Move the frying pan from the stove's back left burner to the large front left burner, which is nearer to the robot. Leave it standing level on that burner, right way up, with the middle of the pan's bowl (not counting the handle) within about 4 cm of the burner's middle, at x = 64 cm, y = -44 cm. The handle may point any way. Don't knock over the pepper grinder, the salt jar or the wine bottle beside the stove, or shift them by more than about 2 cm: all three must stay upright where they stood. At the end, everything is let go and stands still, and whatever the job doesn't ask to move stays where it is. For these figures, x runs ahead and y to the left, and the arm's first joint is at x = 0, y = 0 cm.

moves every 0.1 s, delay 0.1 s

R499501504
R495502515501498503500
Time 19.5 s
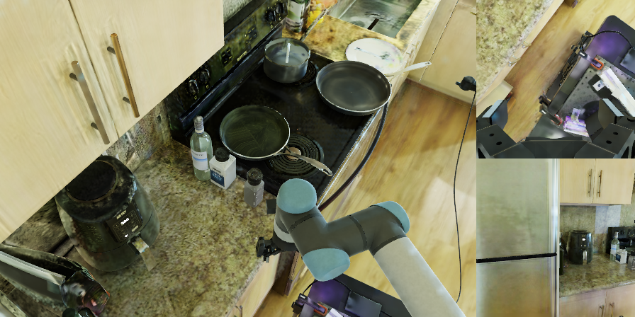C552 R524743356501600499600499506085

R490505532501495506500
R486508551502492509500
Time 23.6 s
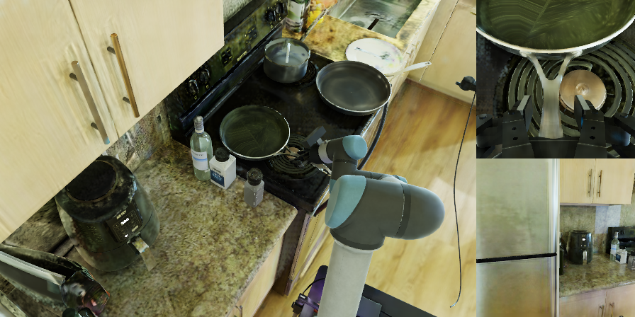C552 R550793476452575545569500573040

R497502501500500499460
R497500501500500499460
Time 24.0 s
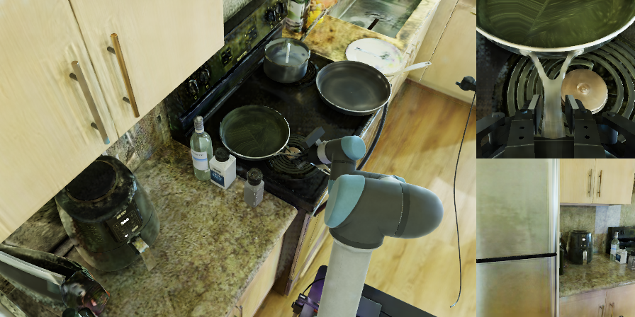C552 R549794476452576545569500573019

R498499500500500500485
R499499501500500500488
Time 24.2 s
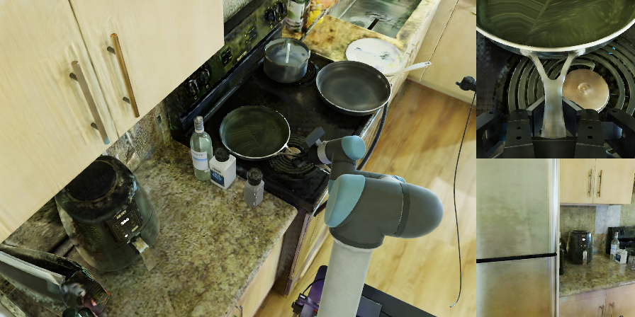C552 R549794476452576544568500573010

R499497501500500500491
R499498501501499500492
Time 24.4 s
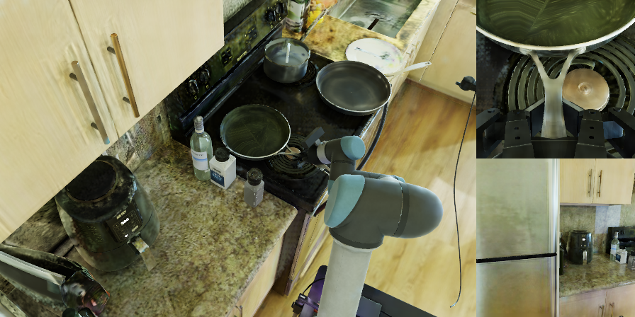C552 R549794476452576544568501573008

R500498500501500500492
R500497501501500500492
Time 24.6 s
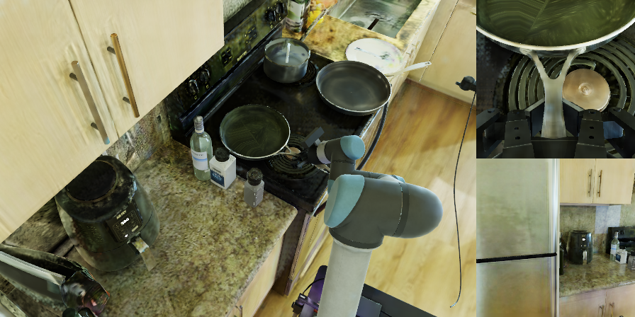C552 R549794476452576544568500573008

hold
hold
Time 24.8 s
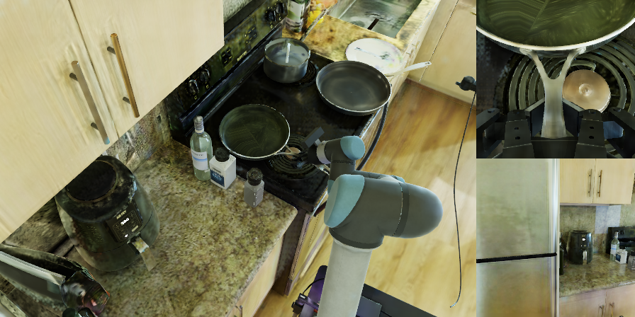C552 R549794476452576545568500573008

hold
hold
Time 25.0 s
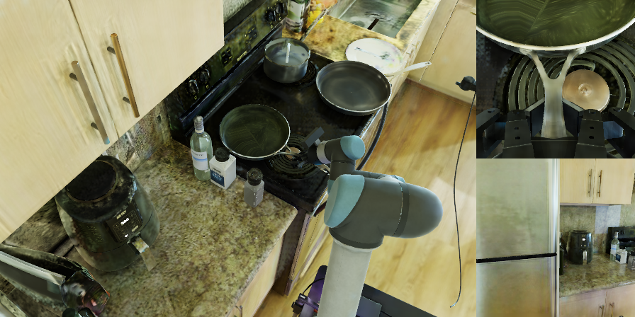C552 R549794476452576545568500573008

R500494500
R501489500
R502486499
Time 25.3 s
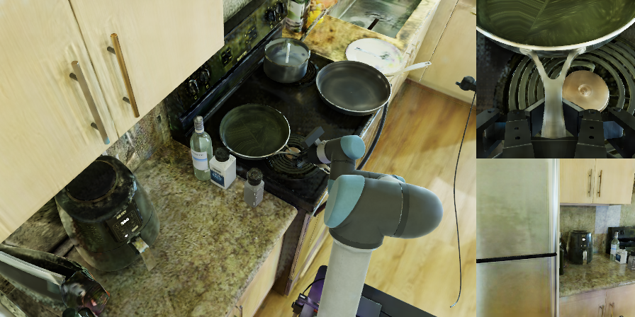C552 R549793476452576545568500573008

R503485499
R505485499
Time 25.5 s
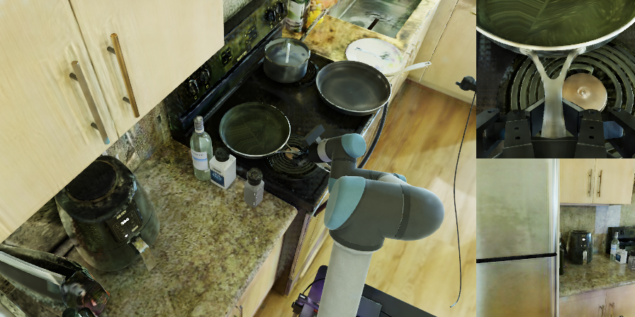C552 R549790476452576545568500573008

R506486499
R508487499
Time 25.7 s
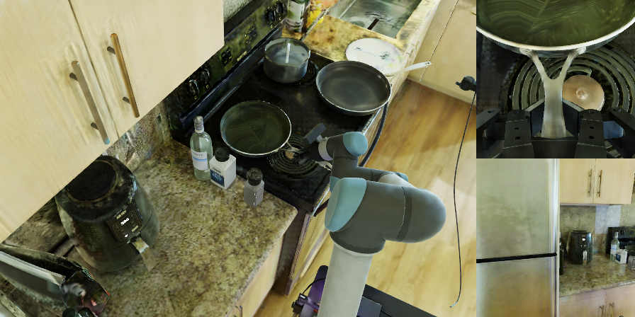C552 R550788475452576545568500573008

R509488498
R507492499
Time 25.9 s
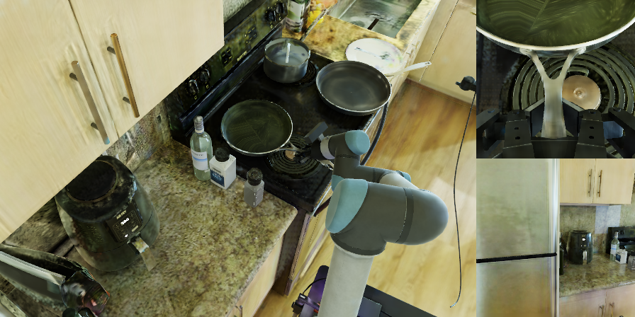C552 R551786475452576545568500573008

R503496500
hold
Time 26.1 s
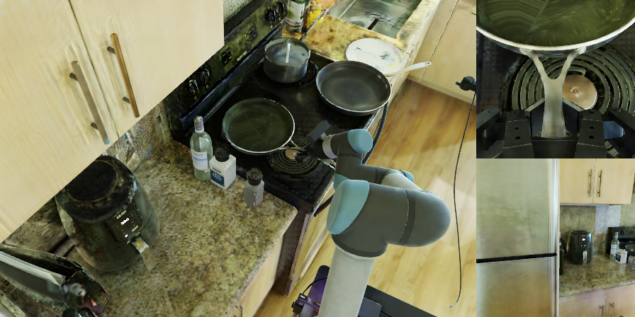C552 R552785475452576545568500573008

hold
R512501495
R539505483
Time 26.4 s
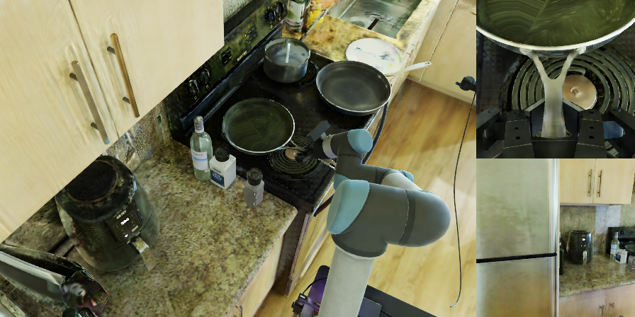C552 R552785475452576545568500573008

R569509467499500499492
R584511455
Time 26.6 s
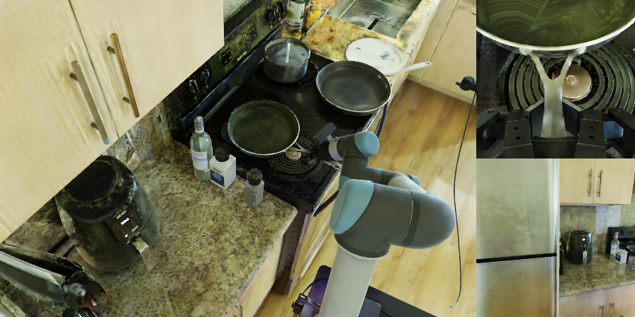C552 R560786471452576545568500573008

R576510453500500500492
R552508464
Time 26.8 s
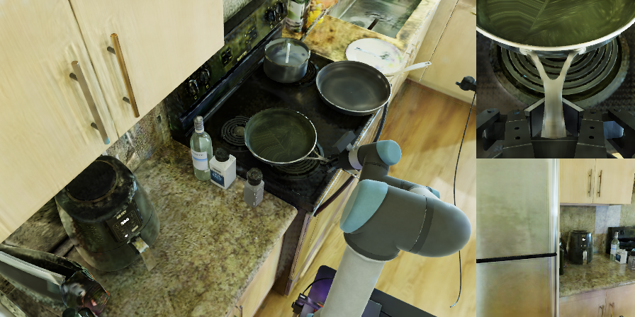C552 R576788462453576544568500573008

R523504482
R505501495
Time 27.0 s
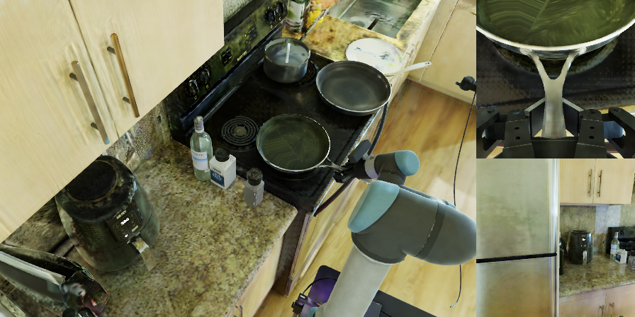C552 R584789456453576545568500573008

hold
hold
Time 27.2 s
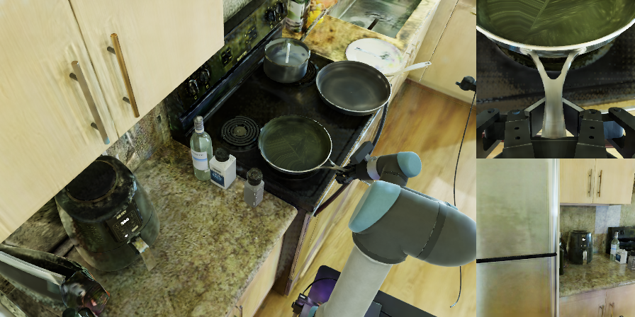C552 R585789456453576545568500573008

hold
R499503499
R499506499
R500509499
R500511499
